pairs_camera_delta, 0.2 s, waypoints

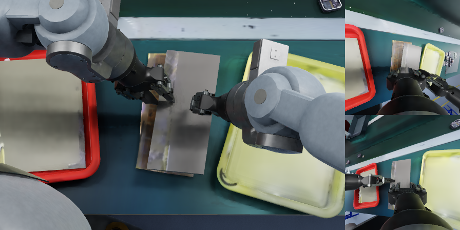R 58 -11 817, -29 1 96, 94 21 28, 43. L -16 -27 825, 40 32 86, 92 -13 -37, 33. Camera 841, 1 -35 -94

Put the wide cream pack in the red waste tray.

R: position x=-50 y=+0 z=+0 rotation rx=-0.5 ry=-3.0 rz=-3.2 grip=-1 | L: position x=-30 y=-4 z=-10 rotation rx=+0.1 ry=+0.7 rz=-2.9 grip=-2
